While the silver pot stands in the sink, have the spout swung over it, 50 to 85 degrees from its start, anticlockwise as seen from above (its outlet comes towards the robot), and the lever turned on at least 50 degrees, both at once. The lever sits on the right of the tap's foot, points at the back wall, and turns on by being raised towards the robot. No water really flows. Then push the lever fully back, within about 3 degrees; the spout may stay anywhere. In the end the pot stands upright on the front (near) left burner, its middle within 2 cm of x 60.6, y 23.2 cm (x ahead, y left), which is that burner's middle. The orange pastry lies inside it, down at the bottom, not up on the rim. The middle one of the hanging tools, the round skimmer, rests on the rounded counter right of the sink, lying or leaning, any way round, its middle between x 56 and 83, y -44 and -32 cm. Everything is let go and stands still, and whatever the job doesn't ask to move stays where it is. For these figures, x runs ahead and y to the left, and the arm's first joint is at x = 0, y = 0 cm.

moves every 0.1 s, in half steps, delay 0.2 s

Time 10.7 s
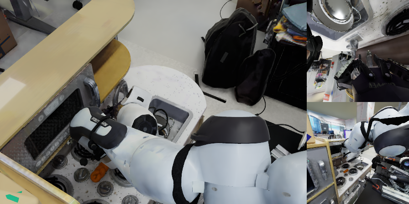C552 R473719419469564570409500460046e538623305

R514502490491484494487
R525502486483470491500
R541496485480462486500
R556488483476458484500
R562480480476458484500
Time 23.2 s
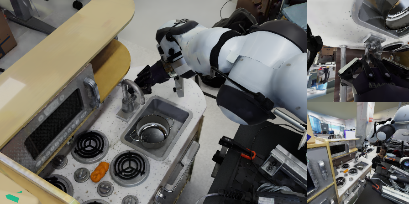C552 R482729446421562498496492400022e558615357

R506496489
R506496489
R504496489
R504496489
R504496490
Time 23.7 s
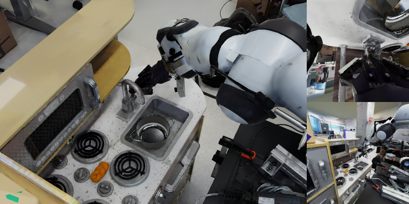C552 R483729445422562498497493400022e558614356

R503498494496496499514
R500500500496496499514
R516494499496496499514
R532486501498498500507
R543496499
R546506494
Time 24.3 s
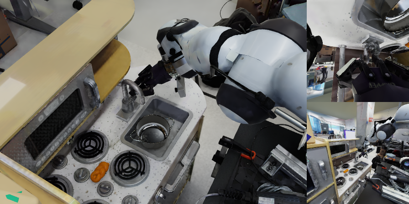C552 R484729445422562496499493400036e558614356

R534506494500500500478
R519502497500500500478
R506496501500500502481
R499490504502500502490
R497490506
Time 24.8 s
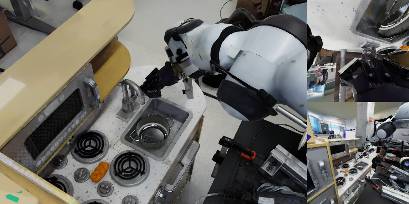C552 R490730443423563496498491400019e558612356

R497492506
R497494504
R499498504
hold
hold
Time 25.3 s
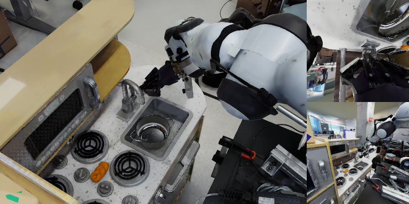C552 R490729443423563496499492400013e558611356

hold
R489498506494508501500
R476498512488516500500
R458496517478526500500
R445496525474534500500
R436500532472538497500
R437506534472538497500
R450512530478528498500
